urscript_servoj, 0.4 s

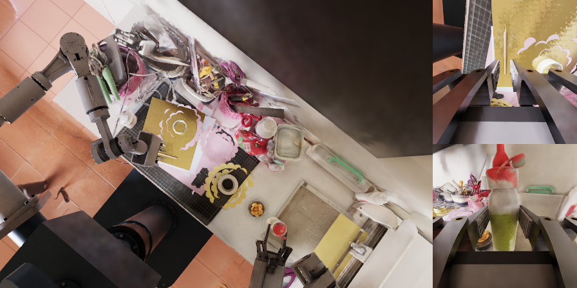R joints -54 78 -60 -110 -70 133 127, 313 -342 123, 90 44 -9, 44 -90 0, 45. L joints 16 82 -14 -118 -66 87 127, 261 111 76, 4 -10 -99, 91 40 -1, 18. Camera 341 -69 1247, 6 5 -100, 63 -77 0
servoj([-0.9459, 1.3670, -1.0546, -1.9138, -1.2184, 2.3253, 2.2139]) # right
rq_move(111) # right
servoj([0.2843, 1.4336, -0.2457, -2.0677, -1.1564, 1.5236, 2.2183]) # left
rq_move(199) # left

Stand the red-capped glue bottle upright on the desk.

servoj([-0.9623, 1.3844, -1.0612, -1.9090, -1.2426, 2.3335, 2.1915]) # right
rq_move(146) # right
rq_move(193) # left
